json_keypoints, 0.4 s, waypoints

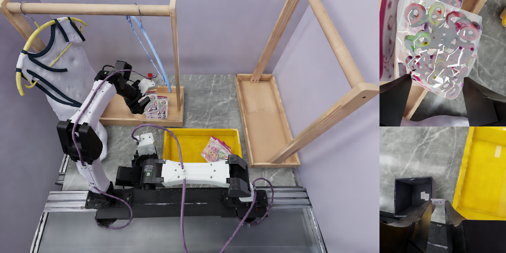R 127 105 185, 76 16 -63, 21 -98 0, 20. L 406 187 166, 24 -40 -89, -89 -46 -3, 72. Camera -123 -39 936, 47 -2 -88, -1 -100 1
{"right": {"points": [35.8, 85.8, 260.7, 122.6, 124.6, 184.9, 131.0, 85.8, 185.0]}, "left": {"points": [378.1, 234.6, 272.7, 365.4, 165.4, 165.0, 447.3, 208.2, 167.5]}}

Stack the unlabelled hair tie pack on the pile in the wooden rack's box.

{"right": {"points": [14.3, 144.1, 235.4, 113.1, 176.3, 173.6, 118.5, 147.4, 174.2]}, "left": {"points": [436.6, 209.7, 217.1, 414.5, 146.0, 110.1, 491.5, 168.0, 111.1]}}
